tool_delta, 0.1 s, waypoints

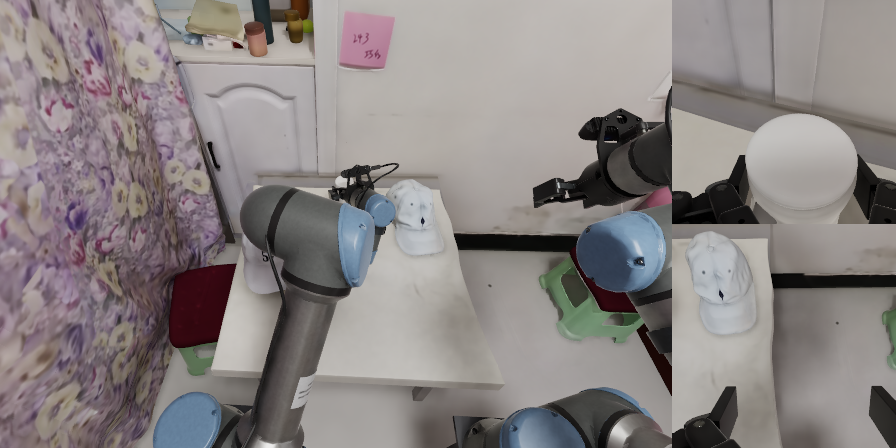R 432 477 450, 3 88 46, 100 -2 -4, 87. L 30 793 821, -29 50 82, 94 0 33, 68. Camera 896, 0 77 64, 100 0 0

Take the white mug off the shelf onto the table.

L494500503500500500461
